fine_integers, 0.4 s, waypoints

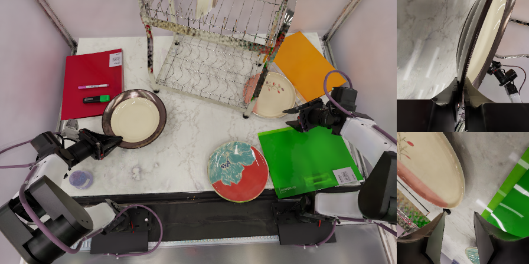R 333 -300 64, 52 20 -83, -78 -28 -56, 40. L 258 313 94, 67 -58 -47, 38 -27 88, 6. Camera 7 53 815, 35 -2 -94, -4 -100 1
33274,-30044,6443,-21397,14962,-4474,3953,25830,31302,9353,18863,9103,5040,563

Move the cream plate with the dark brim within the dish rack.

33252,-30036,6417,-21400,14958,-4473,3974,25485,31078,3540,19125,9137,4581,0
